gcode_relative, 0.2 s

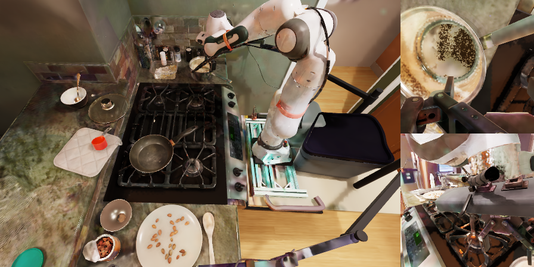R 345 -445 140, 9 -21 -97, -36 91 -23, 88. Camera 335 584 878, 3 -57 -82, -100 -6 0

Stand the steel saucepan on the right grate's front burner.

G91 G1 X0.1 Y-0.6 Z-0.5
